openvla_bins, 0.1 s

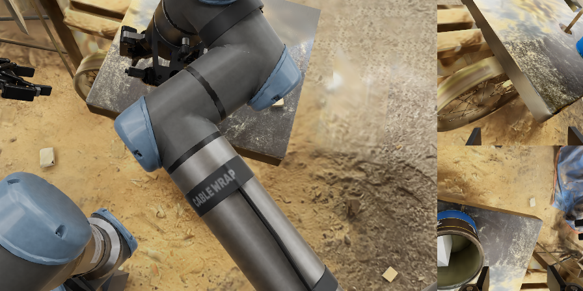R -114 -143 746, -37 15 92, -93 -13 -35, 63. L -383 -139 931, 66 -1 75, 64 53 -55, 88. Camera 1586, 4 -25 -97

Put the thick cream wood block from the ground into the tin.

128 128 128 128 128 128 180 115 135 152 114 120 118 255
